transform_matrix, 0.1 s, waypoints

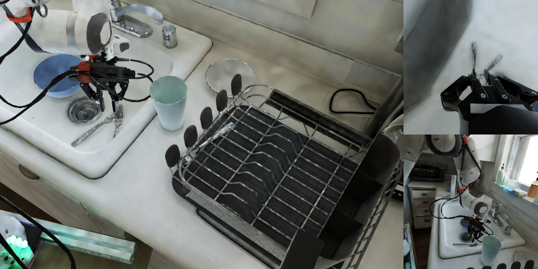R 451 -79 -76, -28 -4 -96, -23 97 3, 31. Camera -128 -498 756, 54 13 -83, 23 -97 0
matrix: -0.933 -0.232 -0.275 0.451 -0.230 0.972 -0.037 -0.079 0.276 0.029 -0.961 -0.076; gripper: 0.031

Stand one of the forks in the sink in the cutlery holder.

matrix: -0.942 -0.222 -0.251 0.463 -0.215 0.975 -0.054 -0.081 0.257 0.003 -0.967 -0.125; gripper: 0.029
